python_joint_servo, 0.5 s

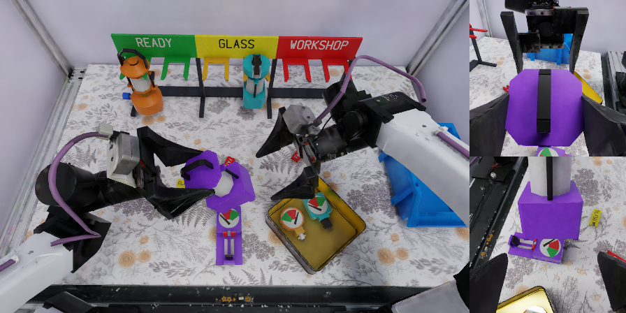R joints 17 97 78 -59 -75 -74, 264 -59 213, -24 94 -26, 97 24 -4, 95. L joints -23 65 26 55 53 -15, 235 62 272, 24 -95 17, -97 -24 3, 72. Camera 14 7 708, 50 0 -87, 1 -100 1
right.servo_j([0.294, 1.696, 1.364, -1.026, -1.304, -1.300])
right.gripper.move(0.095)
left.servo_j([-0.396, 1.133, 0.459, 0.961, 0.924, -0.265])
left.gripper.move(0.072)

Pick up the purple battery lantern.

right.servo_j([0.299, 1.684, 1.345, -0.988, -1.324, -1.271])
right.gripper.move(0.097)
left.servo_j([-0.396, 1.133, 0.459, 0.952, 0.917, -0.265])
left.gripper.move(0.031)
